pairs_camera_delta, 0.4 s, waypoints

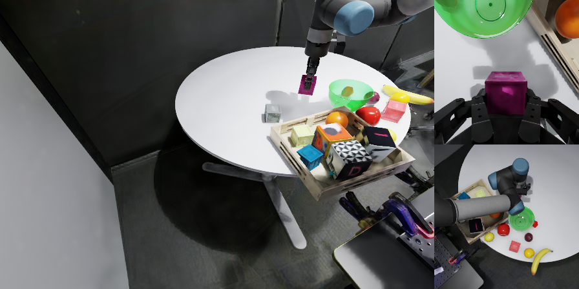R 351 -242 806, 8 70 71, -37 68 -63, 47. Camera 548, -8 -70 -71

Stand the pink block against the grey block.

position x=-206 y=+56 z=-37 rotation rx=-1.5 ry=-11.1 rz=-11.5 grip=-39
